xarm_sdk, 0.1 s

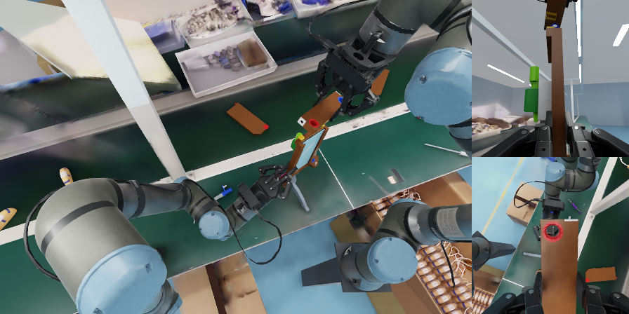R 288 -160 529, -9 27 -96, 73 67 12, 44. L 268 -124 267, 52 -74 42, -82 -57 1, 18. Camera -80 39 1008, 46 1 -89, -1 -100 -2
right.set_servo_cartesian([288.2, -159.9, 528.5, 172.8, -14.6, 134.7])
right.set_gripper_position(423)
left.set_servo_cartesian([268.3, -123.5, 266.7, 1.3, -64.9, 123.4])
left.set_gripper_position(179)

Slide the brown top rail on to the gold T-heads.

right.set_servo_cartesian([284.0, -163.2, 502.9, 175.7, -11.8, 131.5])
right.set_gripper_position(31)
left.set_servo_cartesian([268.4, -123.5, 266.7, 1.3, -64.9, 123.3])
left.set_gripper_position(2)
